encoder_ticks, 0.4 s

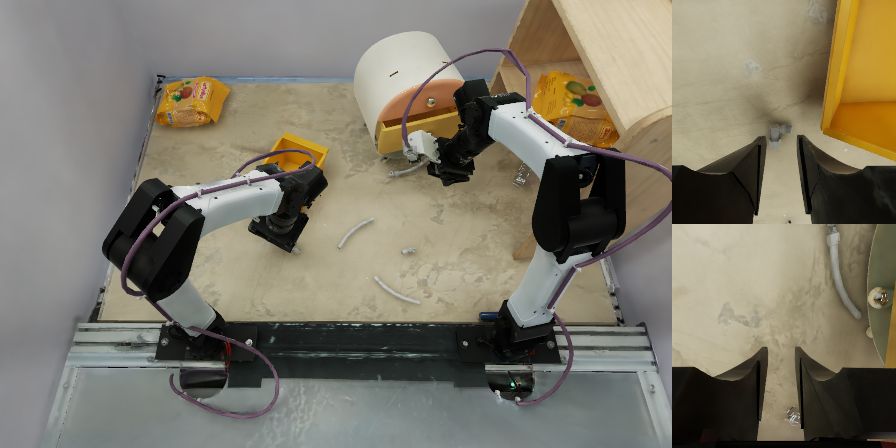R joints 12 105 80 -55 -21 -80, 362 -202 89, 9 38 -92, 99 5 12, 26. L joints -38 94 55 -52 -19 -104, 226 150 36, 19 26 -95, 90 -43 6, 33. Camera -168 31 879, 46 1 -89, 1 -100 -1
2181,3242,2964,1424,1812,1133,26,1612,3113,2679,1454,1837,866,33

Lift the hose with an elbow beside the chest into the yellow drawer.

2224,3206,2898,1527,1830,1161,27,1596,3072,2699,1413,1831,871,33
